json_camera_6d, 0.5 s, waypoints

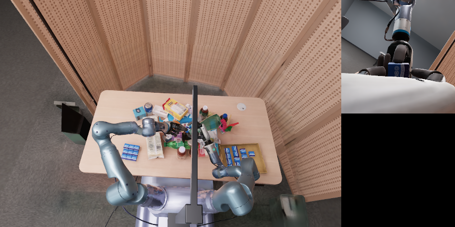R 106 95 1104, -94 -7 -33, 9 -99 -5, 43, tips -28 92 115, -46 131 134, -46 75 91, -54 66 71, -70 68 55. L 91 94 1106, 100 8 6, -5 -5 100, 33, tips -5 94 117, 12 125 139, 18 75 88, 38 80 89, 57 85 83. Camera 1308, 1 -51 -86
{"right": {"position": [0.106, 0.095, 1.104], "rotation": [0.320, 0.079, -0.944, 0.095, -0.994, -0.051], "gripper": 0.043, "thumb": [-0.028, 0.092, 0.115], "index": [-0.046, 0.131, 0.134], "middle": [-0.046, 0.075, 0.091], "ring": [-0.054, 0.066, 0.071], "little": [-0.070, 0.068, 0.055]}, "left": {"position": [0.091, 0.094, 1.106], "rotation": [-0.083, 0.995, 0.047, -0.054, -0.052, 0.997], "gripper": 0.033, "thumb": [-0.005, 0.094, 0.117], "index": [0.012, 0.125, 0.139], "middle": [0.018, 0.075, 0.088], "ring": [0.038, 0.080, 0.089], "little": [0.057, 0.085, 0.083]}}

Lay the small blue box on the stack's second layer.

{"right": {"position": [0.260, 0.117, 1.117], "rotation": [-0.143, -0.051, -0.988, -0.038, -0.998, 0.057], "gripper": 0.049, "thumb": [-0.027, 0.092, 0.114], "index": [-0.046, 0.130, 0.134], "middle": [-0.046, 0.075, 0.091], "ring": [-0.054, 0.066, 0.071], "little": [-0.070, 0.068, 0.055]}, "left": {"position": [-0.032, 0.077, 1.126], "rotation": [-0.429, 0.861, 0.274, -0.186, -0.381, 0.906], "gripper": 0.012, "thumb": [-0.005, 0.094, 0.117], "index": [0.012, 0.125, 0.139], "middle": [0.018, 0.075, 0.088], "ring": [0.038, 0.080, 0.089], "little": [0.057, 0.085, 0.083]}}
